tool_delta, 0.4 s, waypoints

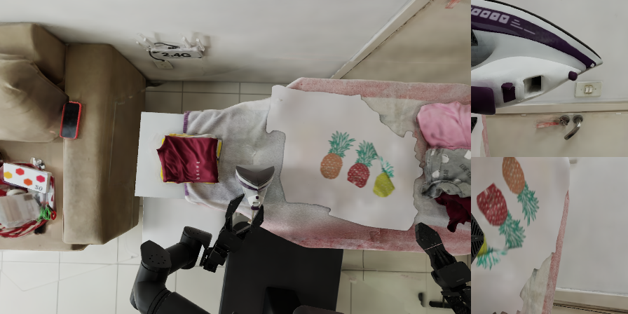R 578 936 -183, -32 43 85, 94 1 35, 0. L 59 982 -106, 50 -13 86, 87 1 -50, 65. Camera 1089, 0 100 4, 100 0 0

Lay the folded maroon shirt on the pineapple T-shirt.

R500500500500500500500 L509492437500499500506
